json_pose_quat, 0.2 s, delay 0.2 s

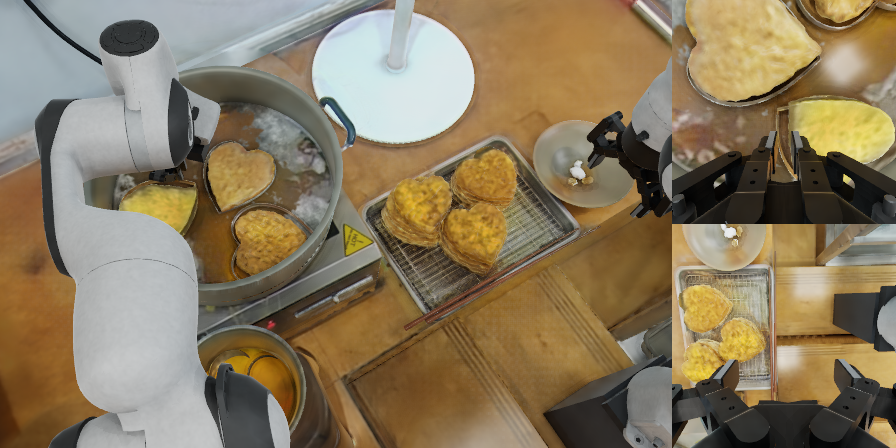R 322 -372 426, -4 -1 -100, -100 1 4, 85. L 749 159 302, 4 6 -100, -74 67 1, 14. Camera 196 171 1182, 34 -20 -92, -51 -86 0
{"right": {"position": [0.322, -0.372, 0.426], "rotation": [0.016, 0.703, -0.711, -0.010], "gripper": 0.085}, "left": {"position": [0.749, 0.159, 0.302], "rotation": [0.031, -0.406, 0.913, 0.019], "gripper": 0.014}}

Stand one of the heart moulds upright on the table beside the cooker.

{"left": {"position": [0.757, 0.155, 0.288], "rotation": [0.045, -0.414, 0.909, 0.022]}}
